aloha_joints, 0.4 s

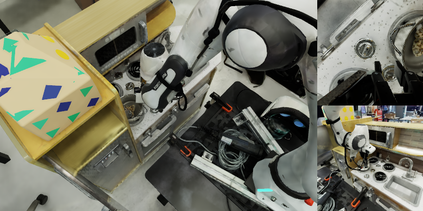R joints 1 42 5 -121 -4 168 49, 564 82 109, 6 7 -100, 65 76 9, 23. Camera 191 364 976, 33 -30 -89, -68 -74 0
[0.025, 0.741, 0.086, -2.113, -0.064, 2.925, 0.856, 0.28]

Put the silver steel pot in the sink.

[0.000, 0.778, 0.120, -2.049, -0.148, 2.924, 0.708, 0.28]
